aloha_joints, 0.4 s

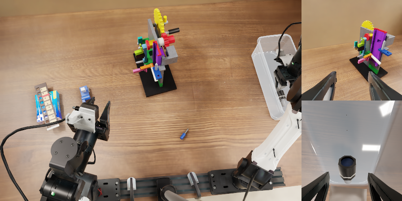R joints -33 127 101 -75 9 -35, 306 -472 53, -24 -1 -97, 4 -100 0, 53. L joints -19 9 18 -18 0 0, 217 172 246, 93 -33 -14, -33 -94 0, 44. Camera -41 47 891, 37 -2 -93, -8 -100 -1
[-0.339, 0.150, 0.322, -0.306, -0.003, 0.002, 0.46, -0.571, 2.225, 1.764, -1.304, 0.149, -0.605, 0.56]

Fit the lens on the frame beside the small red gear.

[-0.339, 0.150, 0.322, -0.306, -0.003, 0.002, 0.47, -0.583, 2.217, 1.654, -1.207, 0.142, -0.619, 0.57]
